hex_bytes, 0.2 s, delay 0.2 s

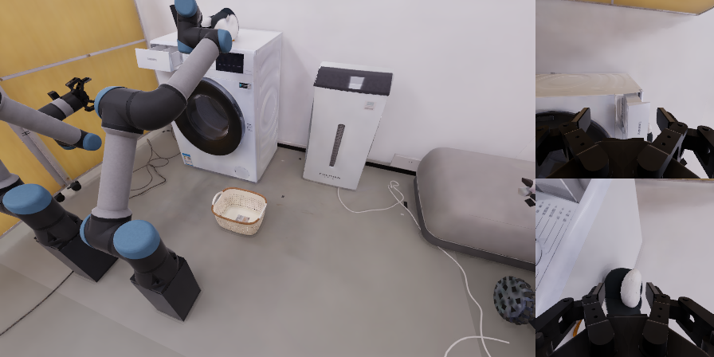R -332 201 1304, -12 34 93, -22 -93 31, 54. L -824 432 1099, 41 -14 90, -6 -99 -13, 85. Camera 1142, 0 68 73, 100 0 0

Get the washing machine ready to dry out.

7FE8107BC8008008005D4800800800800800800002
